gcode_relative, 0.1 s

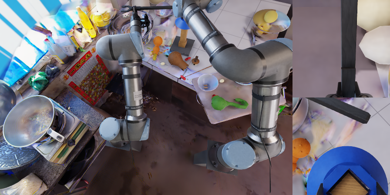R 797 7 288, 29 19 -94, 55 -84 0, 67. L 879 385 262, 96 27 0, 0 -1 -100, 17. Camera -108 3 973, 38 19 -91, 21 -97 -11

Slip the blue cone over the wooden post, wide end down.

T1 G91 G1 X-0.3 Y-0.2 Z-0.8 A0.0 B0.0 C0.0 S26.8
T2 G91 G1 X0.0 Y0.0 Z0.0 A0.0 B0.0 C0.0 S0.3
